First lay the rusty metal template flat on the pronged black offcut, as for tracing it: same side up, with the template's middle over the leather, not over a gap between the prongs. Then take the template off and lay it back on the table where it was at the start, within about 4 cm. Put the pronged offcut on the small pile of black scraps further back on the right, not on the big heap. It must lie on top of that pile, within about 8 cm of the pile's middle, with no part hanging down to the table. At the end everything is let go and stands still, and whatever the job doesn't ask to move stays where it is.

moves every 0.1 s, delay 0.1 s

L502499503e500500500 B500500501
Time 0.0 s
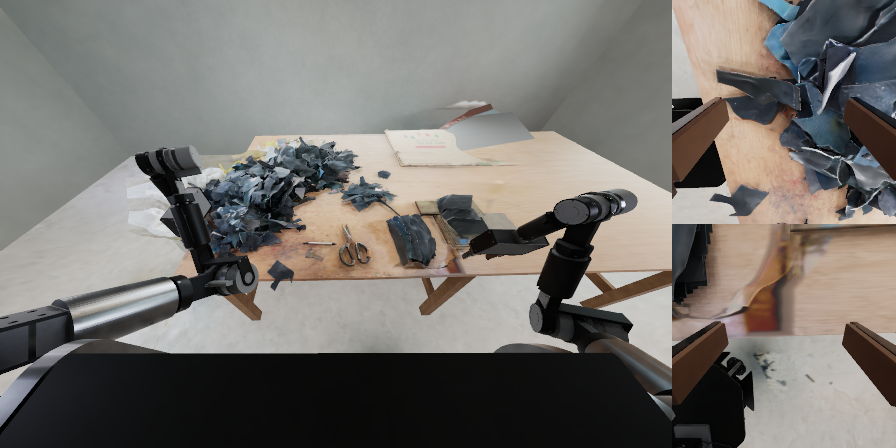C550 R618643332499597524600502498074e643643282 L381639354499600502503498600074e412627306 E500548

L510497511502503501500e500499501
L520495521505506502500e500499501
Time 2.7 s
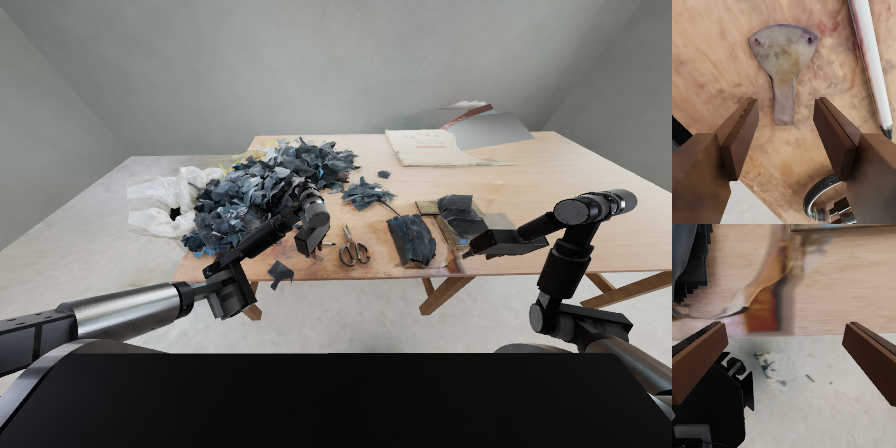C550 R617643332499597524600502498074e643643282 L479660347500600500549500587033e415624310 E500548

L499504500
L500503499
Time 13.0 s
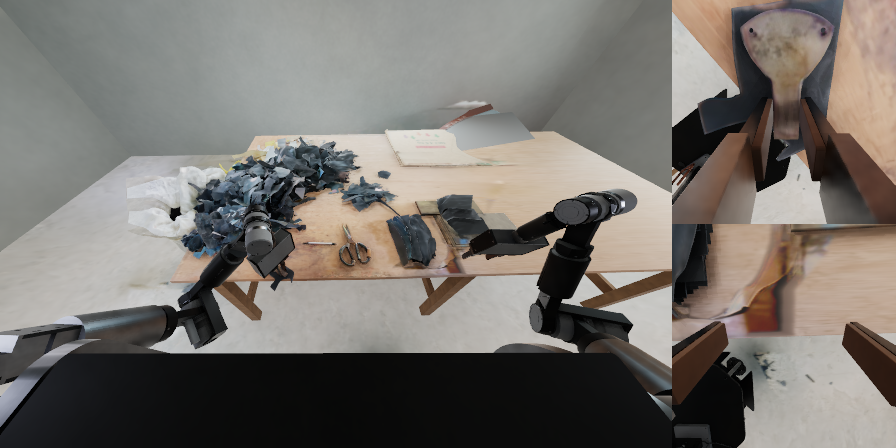C550 R617643332499597524600502498074e643643282 L447661330500600500558500582017e395642297 E500548

L501492501
L500498501
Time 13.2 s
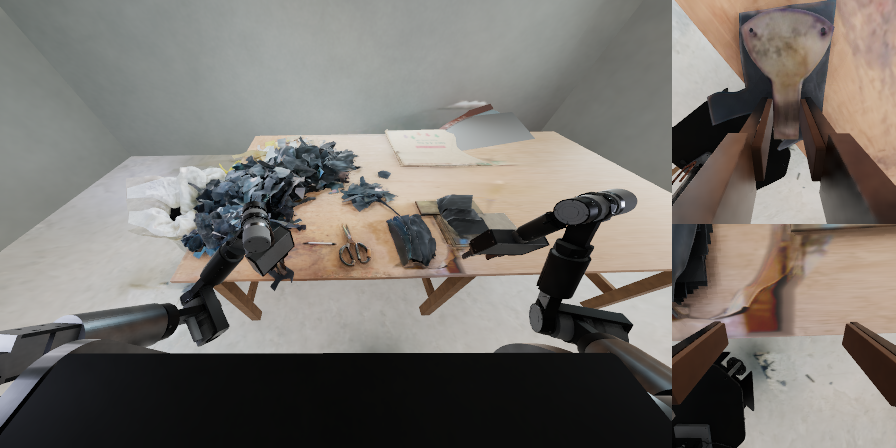C550 R617643332499597524600502498074e643643282 L447659330500600500558500582017e396642297 E500548

hold
hold
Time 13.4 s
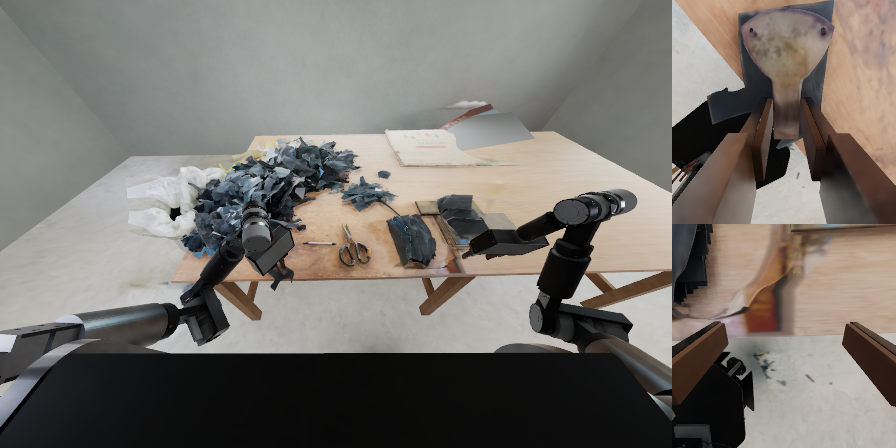C550 R617643332499597524600502498074e643643282 L447659330500600500558500582017e396642298 E500548

L505500503e503498502
L517501510500498500490e510493506
L531502518500497500490e519487511
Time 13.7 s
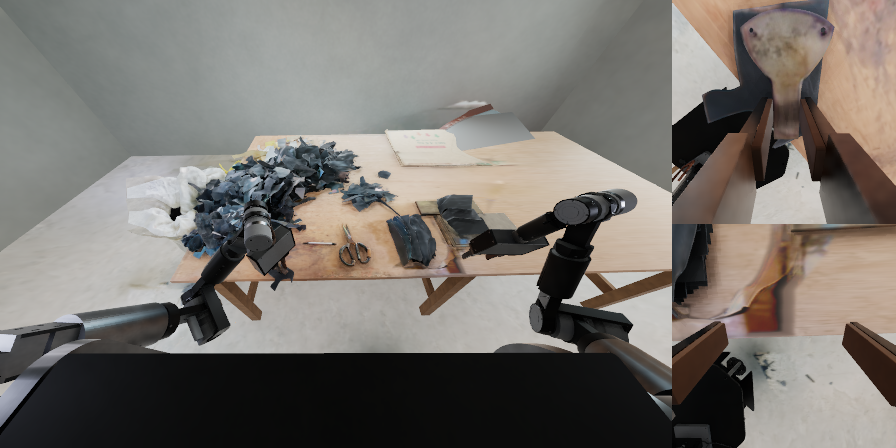C550 R617643332499597524600502498074e643643282 L450659332500600500556500583017e398640299 E500548

L541502523500496500490e526482514
L545502525500495500490e529478515
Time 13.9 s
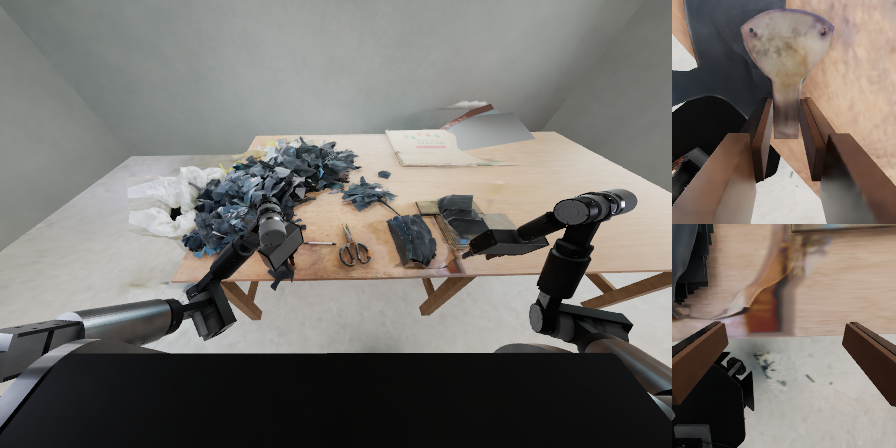C550 R617643332499597524600502498074e643643282 L460660337500600500554500584017e404637302 E500548

L545502524500495500490e529476515
L539501521500496500490e527477512
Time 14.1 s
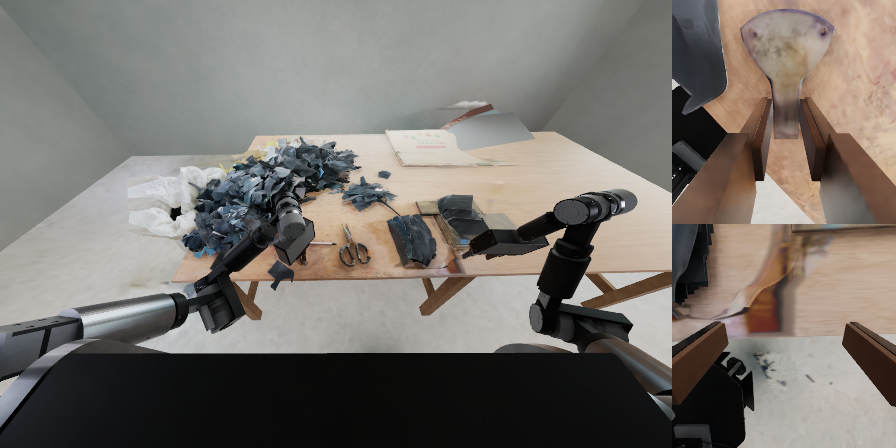C550 R617643332499597524600502498074e643643282 L470661342501600500550500586017e410632305 E500548

L530501516500497501490e521481509
L518500510e513488505
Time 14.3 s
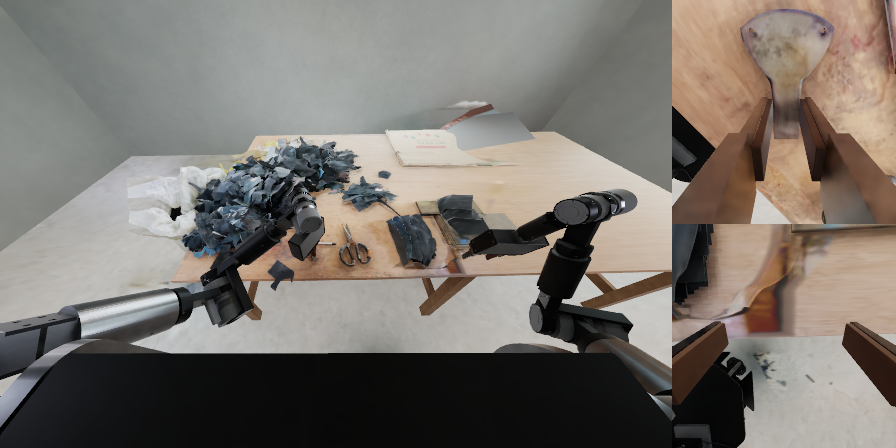C550 R618643332499597524600502498074e643643282 L477661346500600499548500588017e415628307 E500548

L506499504e504496501
hold
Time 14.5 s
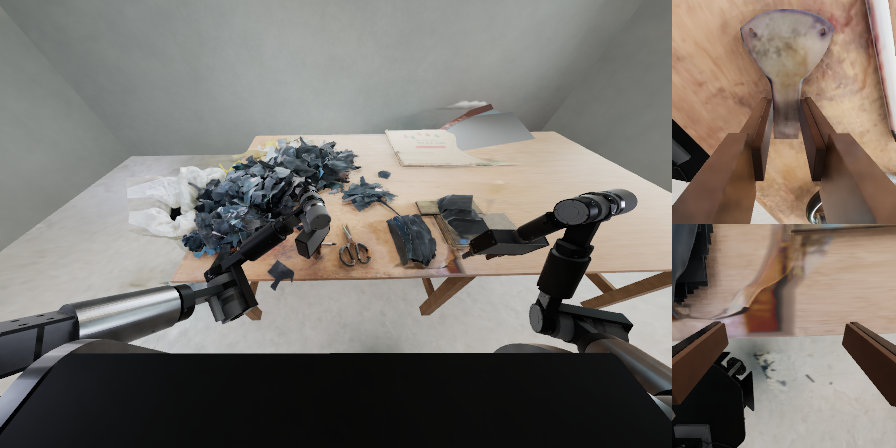C550 R618643332499597524600502498074e643643282 L479661347500600500548501588017e417626307 E500548

hold
hold
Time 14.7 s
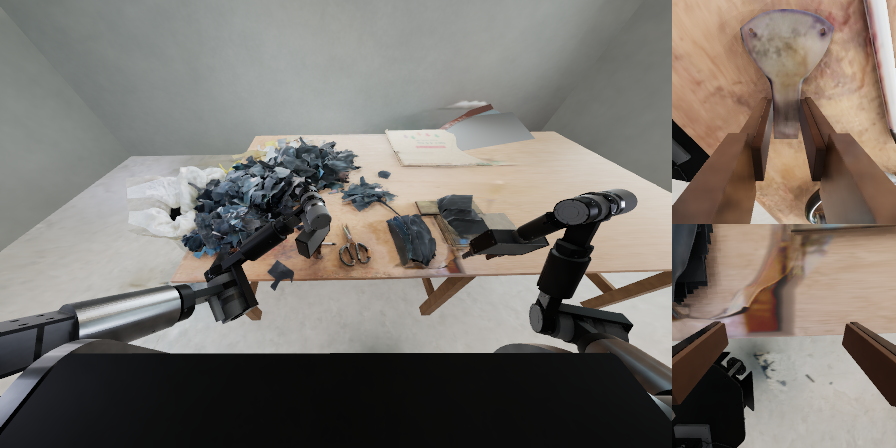C550 R617643332499597524600502498074e643643282 L479661347500600500548500588017e417626307 E500548

hold
L500501500
L500502500
L500503500
L500503500e491497505
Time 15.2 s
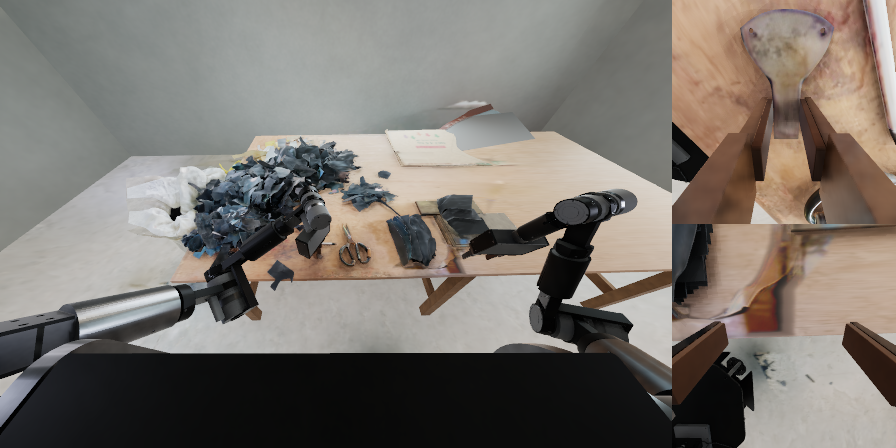C550 R617643332499597524600502498074e643643282 L479662347500600500548500588017e416626308 E500548

L499503499e490496506
L498502500
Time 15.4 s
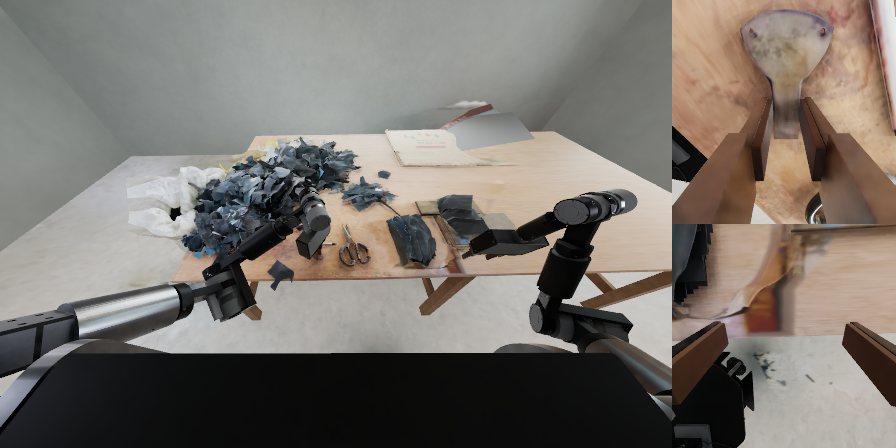C550 R617643332499597524600502498074e643643282 L479663347500600499548501588017e415626309 E500548

L500502500
L500502500
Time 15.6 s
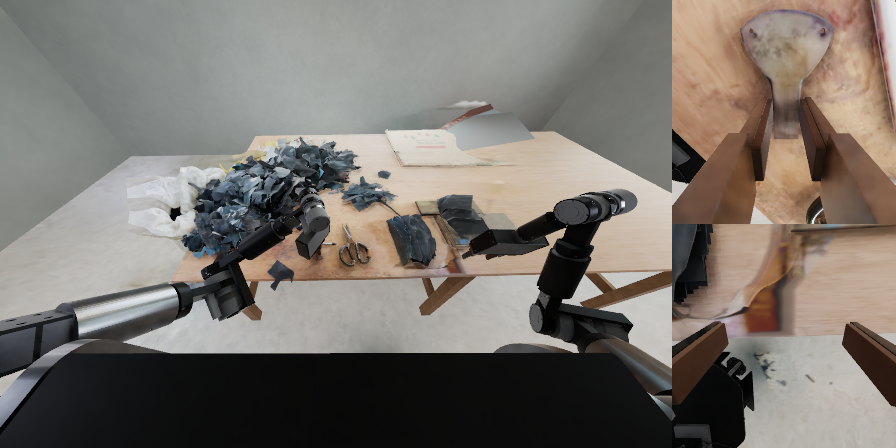C550 R617643332499597524600502498074e643643282 L479663347500600500548500588017e414626309 E500548

L500502500
L500503500
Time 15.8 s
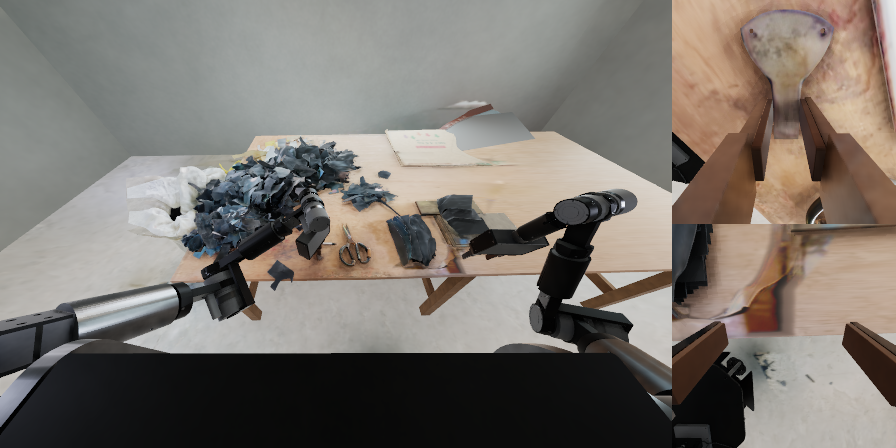C550 R617643332499597524600502498074e643643282 L479663347500600500548500588017e414626309 E500548

L500503500e494498503
L500502500e494498504
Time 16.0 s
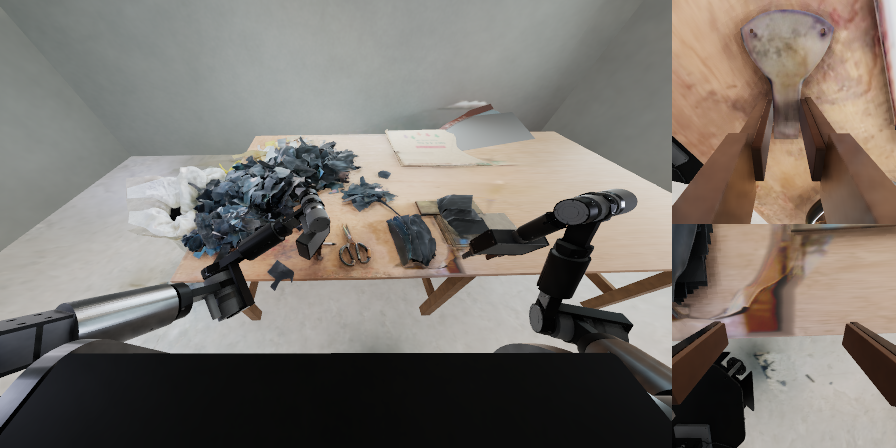C550 R617643332499597524600502498074e643643282 L479664347500600499548500588017e413625309 E500548

L499502500
L500503500
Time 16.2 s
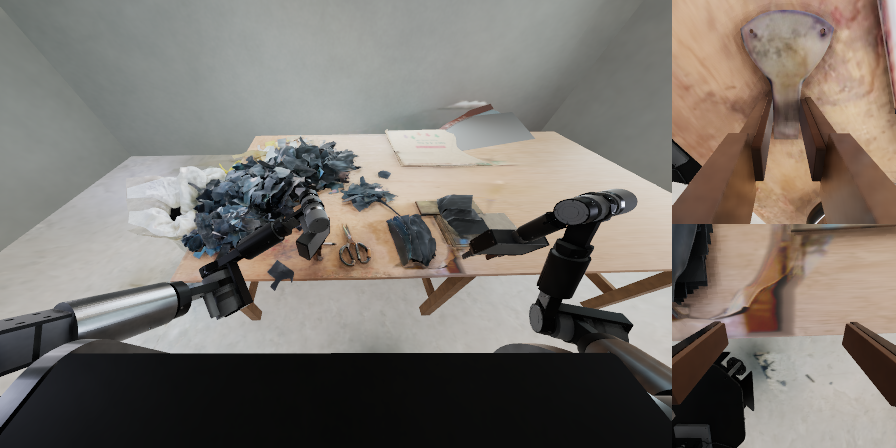C550 R617643332499597524600502498074e643643282 L479665347500600500548500588017e413625310 E500548

hold
hold
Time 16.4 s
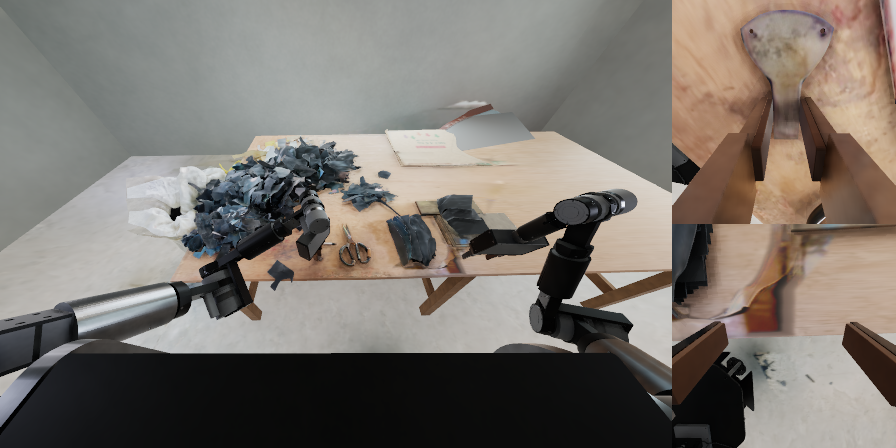C550 R617643332499597524600502498074e643643282 L479665347500600500548500588017e413625310 E500548

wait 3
L500499500501500500516
L500499500501500500516
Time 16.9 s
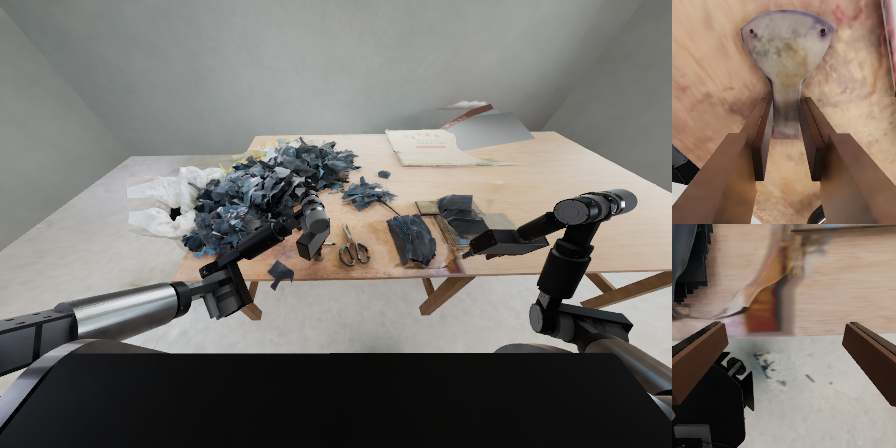C550 R617643332499597524600502498074e643643282 L479665347500600500548500588024e413625310 E500548

L500494499500500500507
L500488500
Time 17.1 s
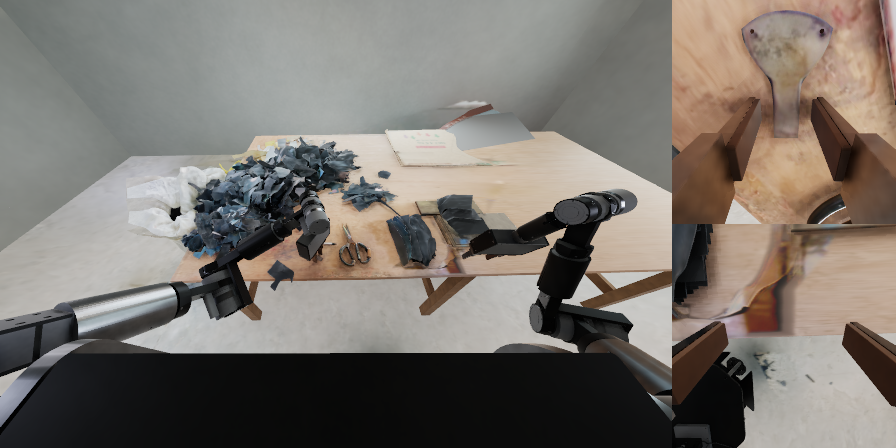C550 R617643332499597524600502498074e643643282 L478664347500600500548500588032e413625310 E500548

L501485501
L500485500
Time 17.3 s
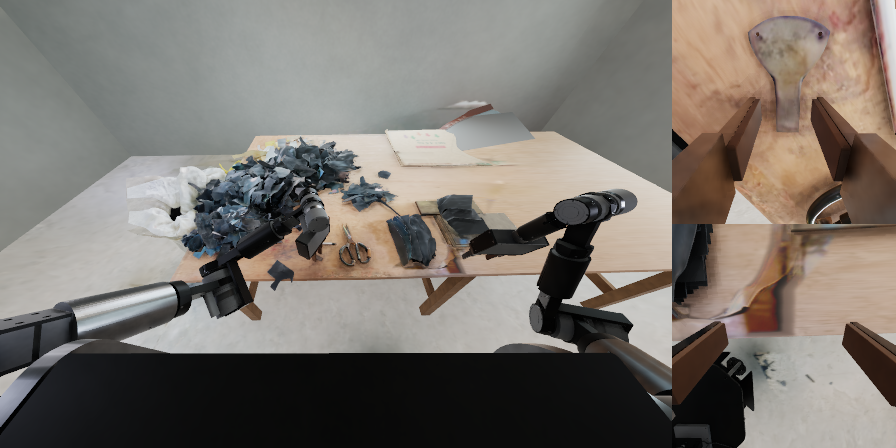C550 R617643332499597524600502498074e643643282 L478661347500600500548500588032e413624310 E500548

L500489500
L501496501
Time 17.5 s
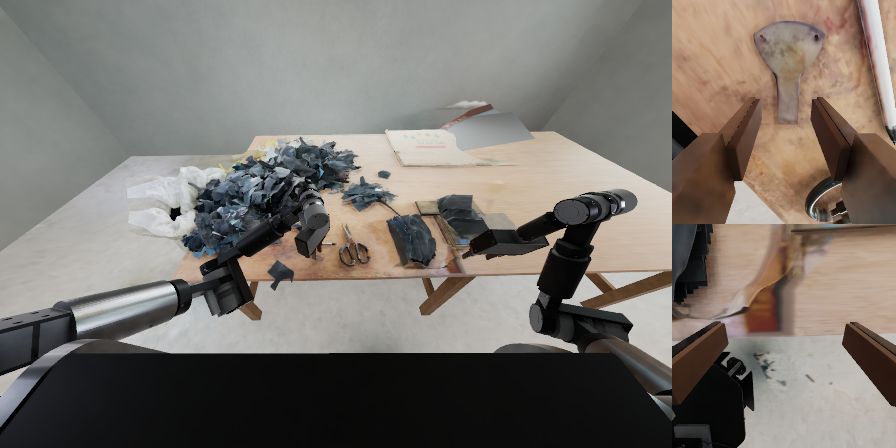C550 R617643332499597524600502498074e643643282 L478659347500600500548500588032e414623311 E500548

Le497497503
Le496497503
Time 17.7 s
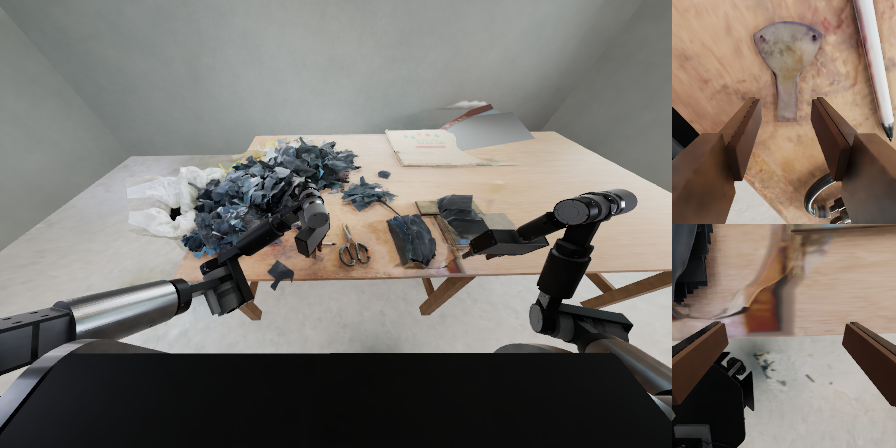C550 R617643332499597524600502498074e643643282 L479659347500600500548500588032e413623311 E500548

hold
hold
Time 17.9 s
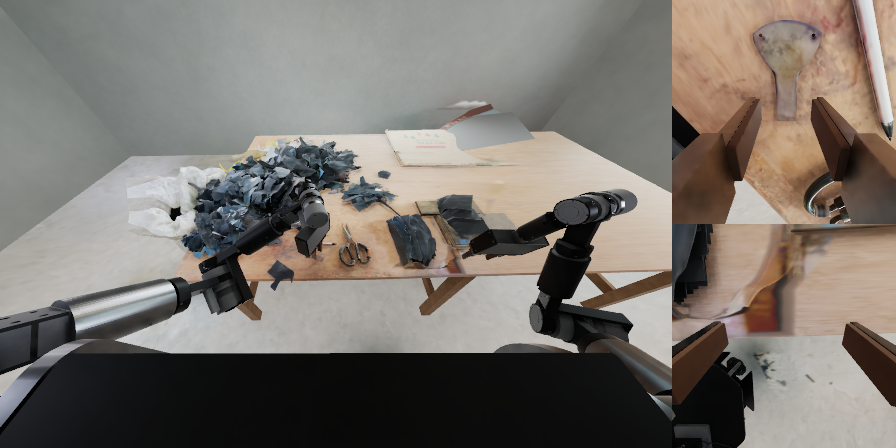C550 R617643332499597524600502498074e643643282 L479659347500600500548500588032e413622312 E500548

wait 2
L495500499e495502499
L481502495499501499500e483509498
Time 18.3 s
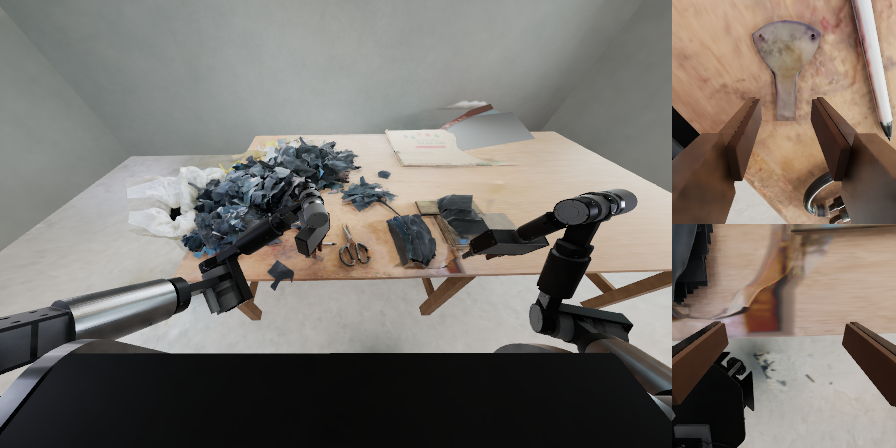C550 R618643332499597524600502498074e643643282 L478659347500600500548500588032e411623312 E500548

L465504491499502499500e469516495
L452506488500503500500e459521492
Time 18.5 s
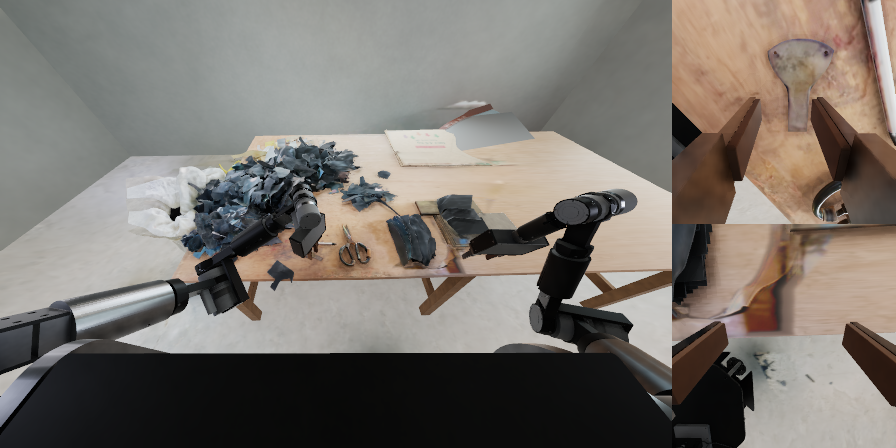C550 R618643332499597524600502498074e643643282 L471659345501600500550500587032e405626311 E500548

L444506484500505500500e453522488
L442504481500505500500e452520486
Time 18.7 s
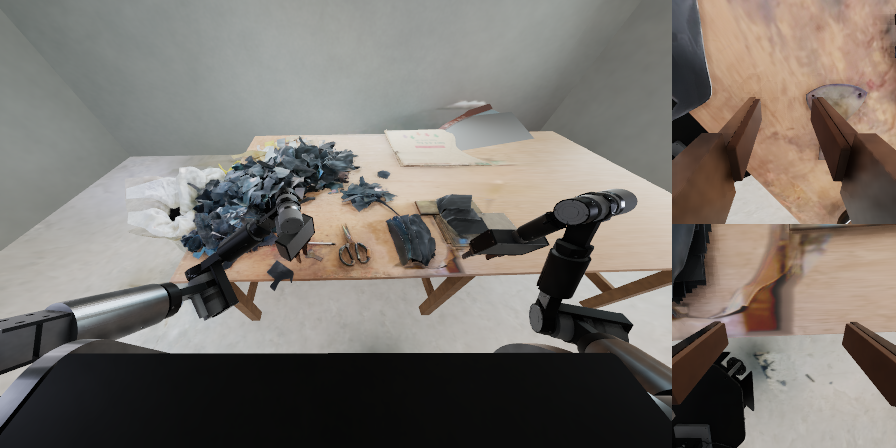C550 R618643332499597524600502498074e643643282 L458660341501600500553500585032e396631308 E500548

L446502480500504500500e455516486
L458501483500504500500e464511488
